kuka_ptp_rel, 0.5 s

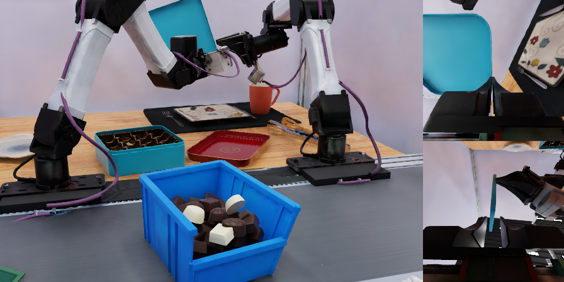R joints -4 122 107 -67 -75 97, 440 -165 259, 11 96 -27, -99 10 -2, 35. L joints -51 120 67 55 -31 73, 436 -49 195, 94 -34 3, -8 -31 -95, 2. Camera -860 203 354, 93 -24 -29, -25 -97 0

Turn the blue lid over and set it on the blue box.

R: PTP_REL {A1 1.65, A2 -2.07, A3 -3.34, A4 7.60, A5 0.50, A6 6.97}
R: GRIP(31.5)
L: PTP_REL {A1 0.03, A2 0.20, A3 0.07, A4 0.02, A5 -0.09, A6 0.14}
L: GRIP(0.0)
